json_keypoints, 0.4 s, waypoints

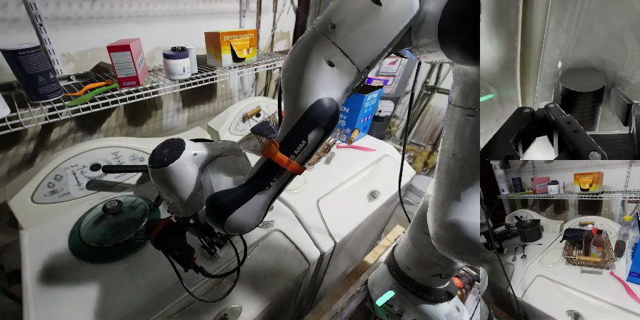R 350 353 8, 3 -21 -98, 97 24 -3, 56. Camera 13 526 557, 64 -50 -58, -60 -80 3
{"arm": {"points": [346.7, 378.0, 125.5, 313.2, 343.9, 9.2, 386.5, 361.8, 7.3]}}

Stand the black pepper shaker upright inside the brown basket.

{"arm": {"points": [351.5, 315.7, 134.9, 310.0, 320.5, 16.1, 383.7, 340.7, 15.8]}}
